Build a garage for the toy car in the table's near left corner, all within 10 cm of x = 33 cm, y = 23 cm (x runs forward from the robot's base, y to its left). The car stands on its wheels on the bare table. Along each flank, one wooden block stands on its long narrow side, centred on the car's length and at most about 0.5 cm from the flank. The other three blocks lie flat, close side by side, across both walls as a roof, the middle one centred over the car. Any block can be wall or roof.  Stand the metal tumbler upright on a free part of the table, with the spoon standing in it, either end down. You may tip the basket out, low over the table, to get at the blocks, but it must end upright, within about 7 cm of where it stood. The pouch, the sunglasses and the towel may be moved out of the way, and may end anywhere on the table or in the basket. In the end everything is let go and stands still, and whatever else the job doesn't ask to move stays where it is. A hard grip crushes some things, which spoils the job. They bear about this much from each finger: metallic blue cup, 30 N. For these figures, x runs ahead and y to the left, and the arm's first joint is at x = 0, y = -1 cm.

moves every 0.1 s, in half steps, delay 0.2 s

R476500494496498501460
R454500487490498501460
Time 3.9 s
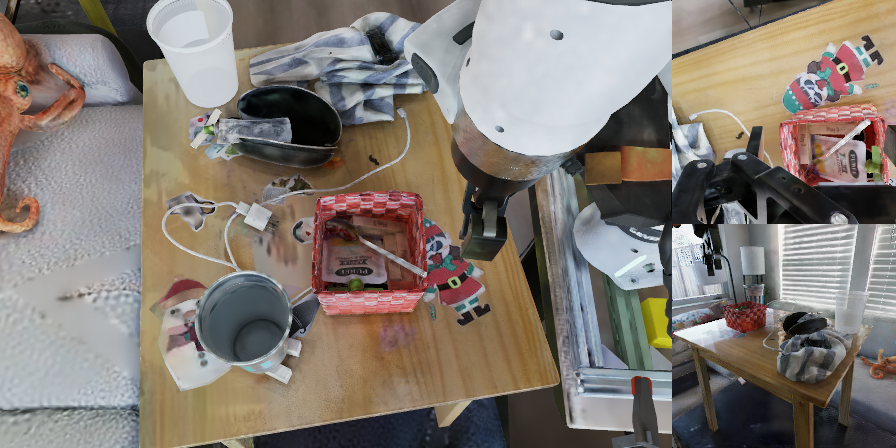C563 R528612317507597524486525404088e635544342

R418500479483496502460
R390498471476494500460
R362496463470492499469
R344496458465492499479
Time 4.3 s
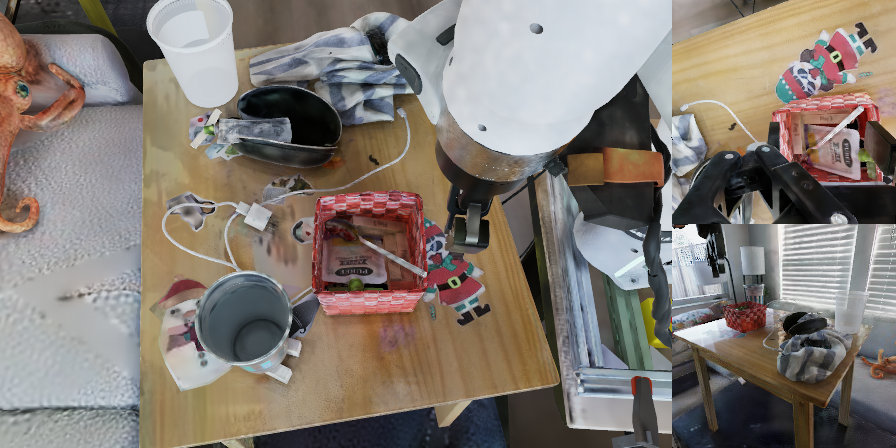C563 R522613316505598521486521403061e631543343

R333494454463492497489
R329494453462492499500
R332494453463490497500
R337492453465490499500
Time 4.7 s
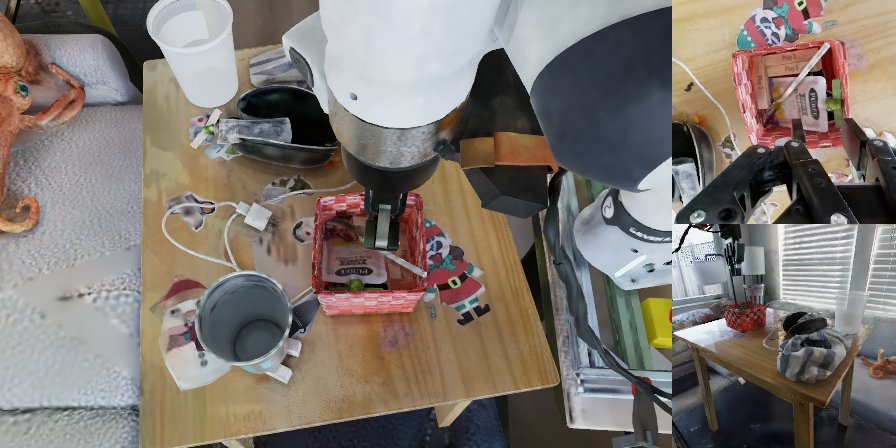C563 R502613311503600506489506401034e615541343

R358492459467490499500
R375490463472492501500
R415488473480494499500
R449486484487494501500
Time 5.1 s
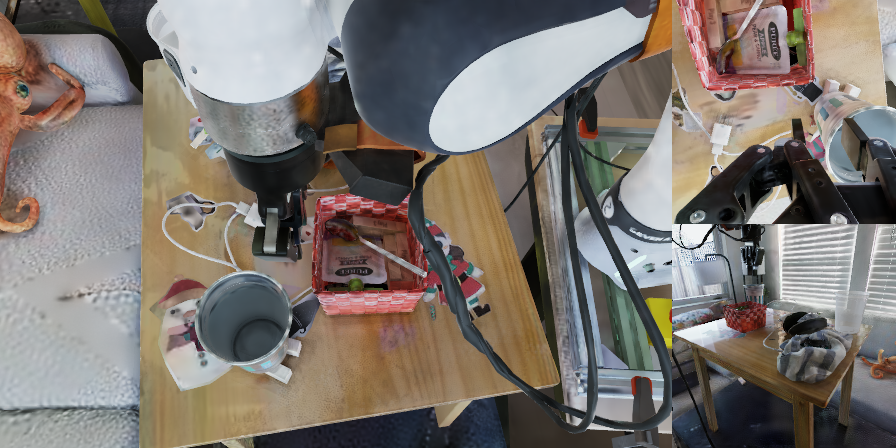C563 R479614305503599489492490401034e595543345

R474486488492496499500
R489484494494496500500
R496484495
R499486496
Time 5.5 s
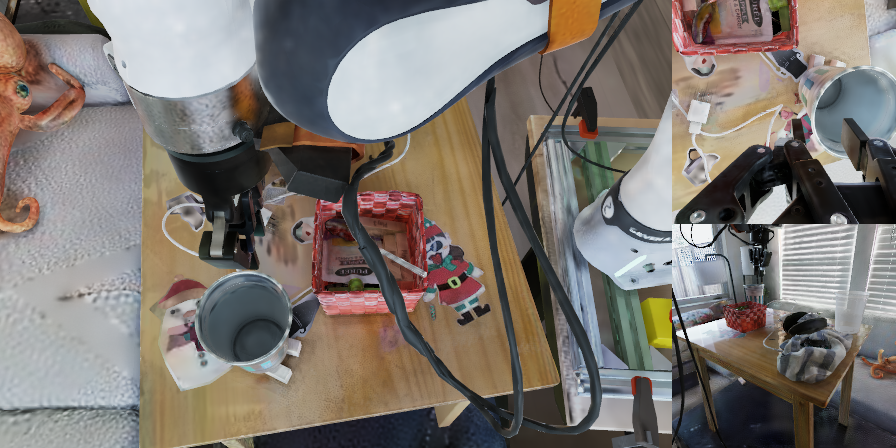C563 R473614303502599486493486401034e587545345

R502490499
R501496502
hold
hold
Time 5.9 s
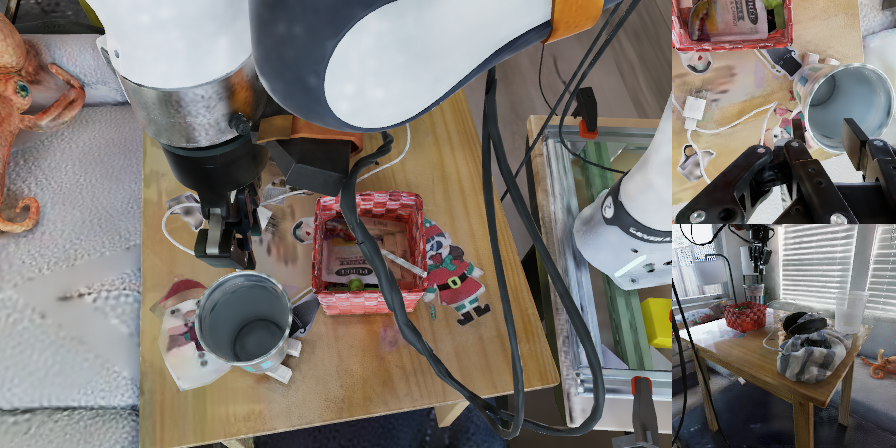C563 R473612302502599484494484401034e587545345

hold
hold
hold
hold
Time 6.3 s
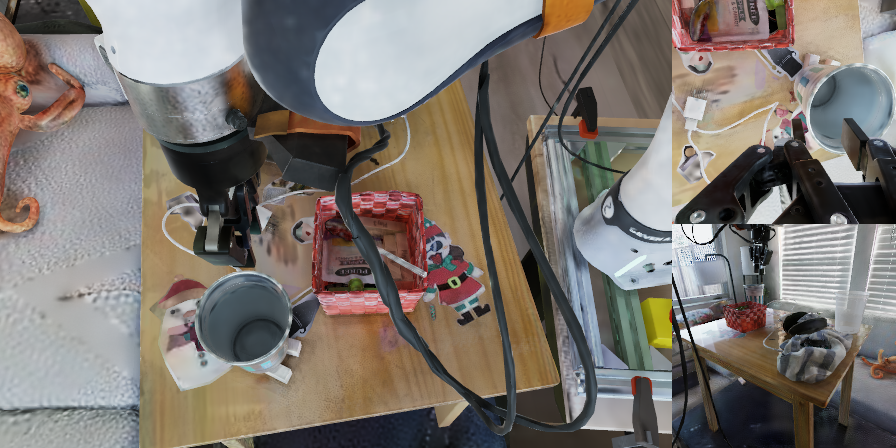C563 R473612303503599484495484401034e586545345

hold
R496528495503500503500
R492556491505500503500
R489576491507500505500
R488570495508502506500
R490566498508502506500
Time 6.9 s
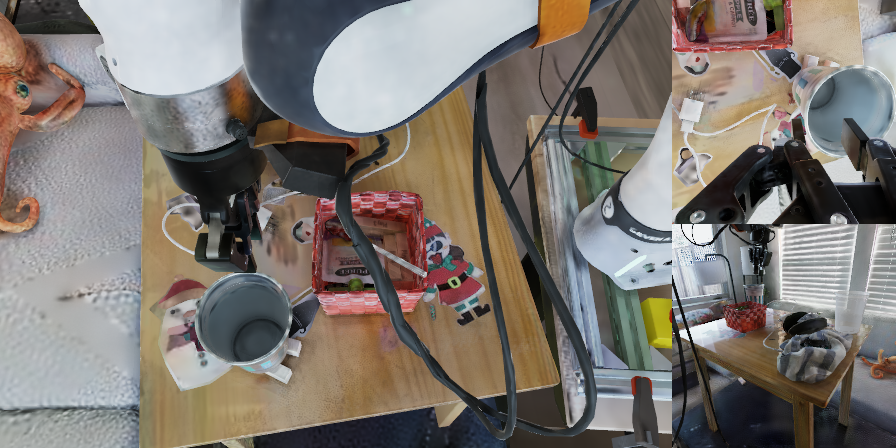C563 R473615302504599484495484401034e586546345

R493554501507502508500
R496548501507502508500
R497544500507502508500
R498538501507502508500
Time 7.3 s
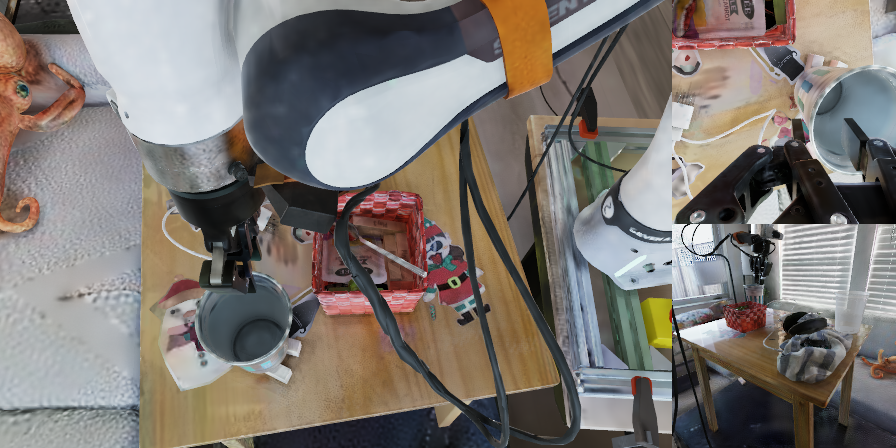C563 R471624300504599484496484401034e584546345

R498534501505502506500
R497532503507502505500
R497530503507502505500
R496530501507502508500
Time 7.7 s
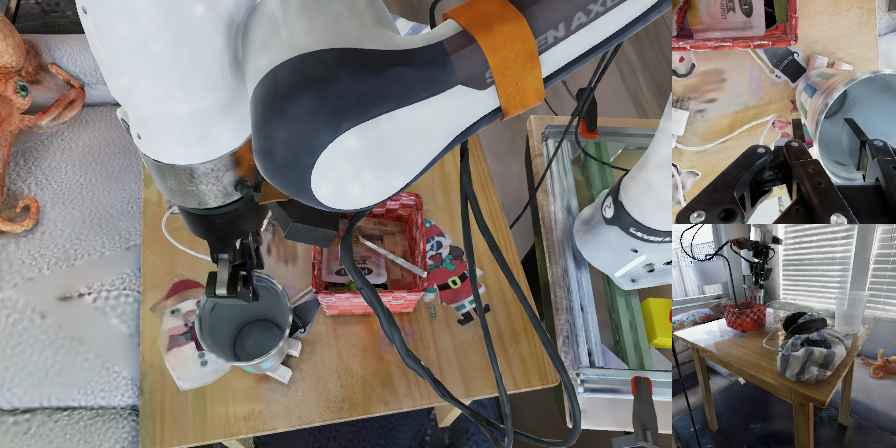C563 R472628300503599484496484401034e584546345

R496528501507502508500
R497522503507502508500
R497516503505502506500
R495512504505502506500
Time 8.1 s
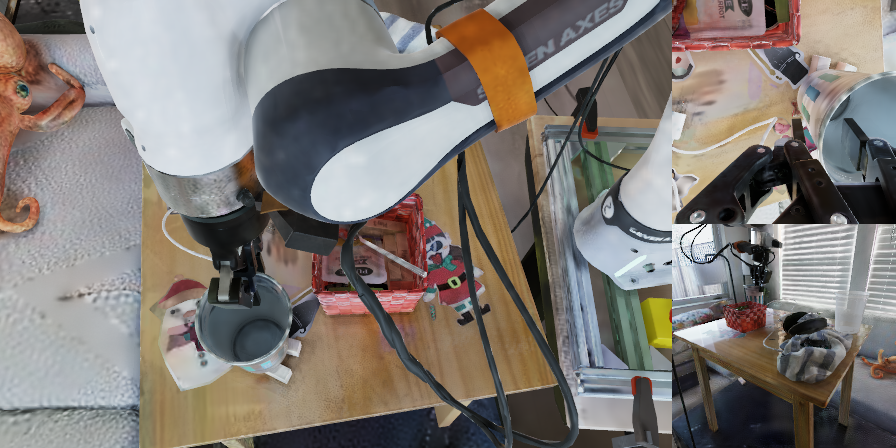C563 R472631299503599484496485401034e583547345

R495510504505502506500
R495510504505502506500
R495510504505502506500
R498508504507502505500
R503506503505504503500
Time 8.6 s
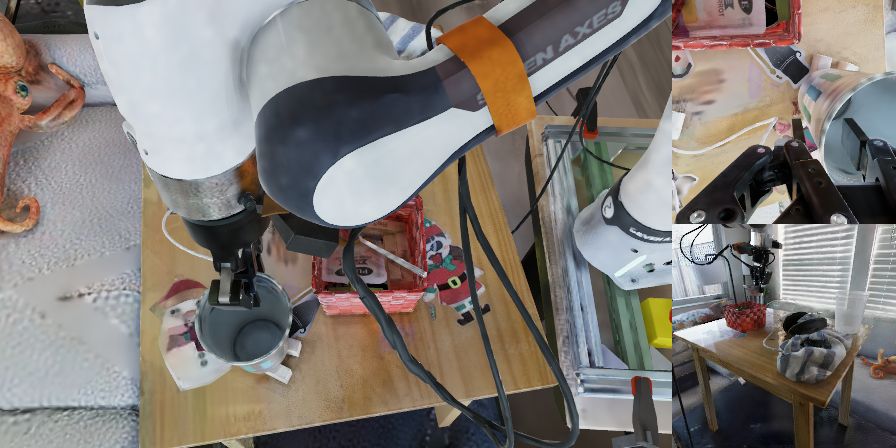C563 R471632300502599485496485401034e583547345

R503500503
R503498503
R502496506
R502494506
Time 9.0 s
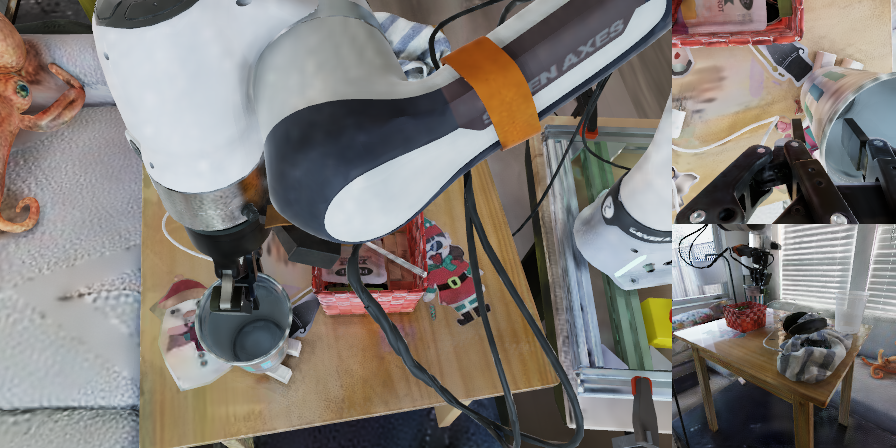C563 R471633299501599487495487401034e583547345

R503496503
R503498500
hold
hold
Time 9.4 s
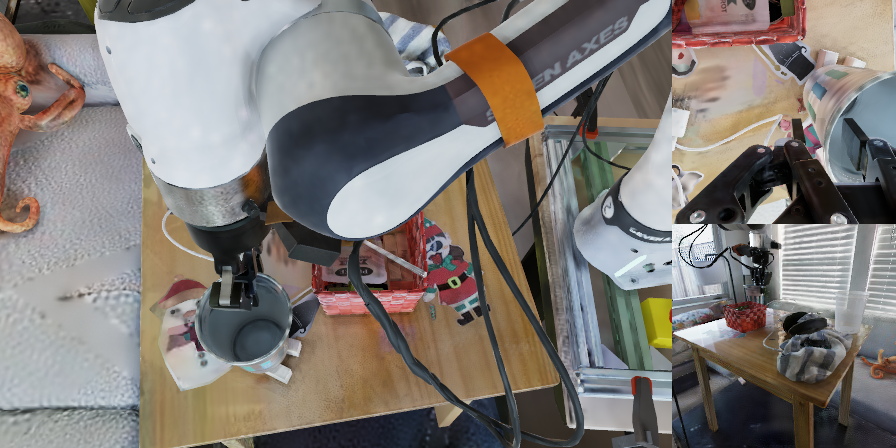C563 R471633300500599487495487401034e584546345

hold
hold
hold
R500500500499500498473
R500500500499500498473
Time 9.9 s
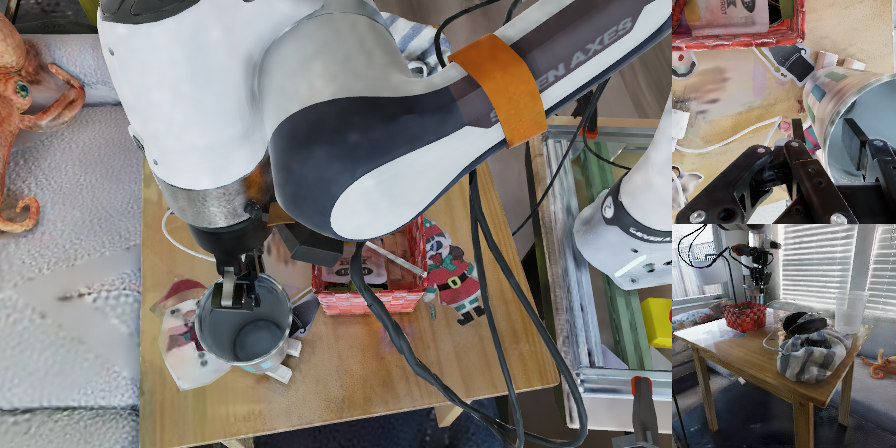C563 R471633300500599487495487401034e584546344

R500500500499500498475
R499500498499500498486
hold
hold
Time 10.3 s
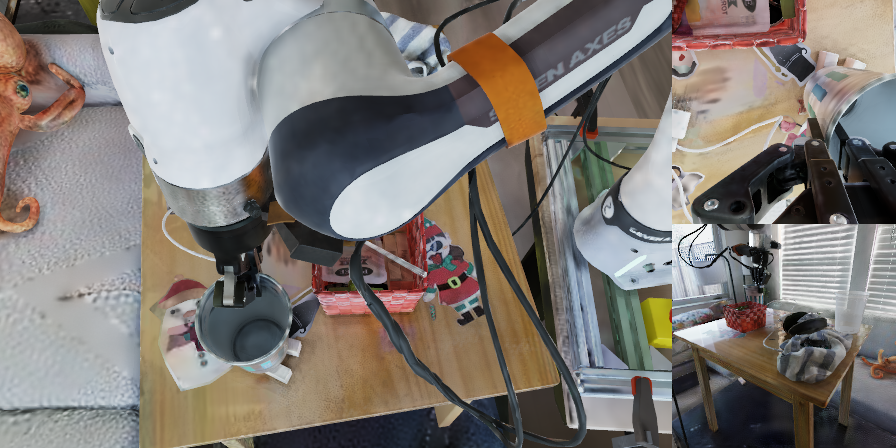C563 R471633300500599487494488401009e584546345

hold
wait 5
R500498500489500499500
R501498502479500500500
R500498506473498502500
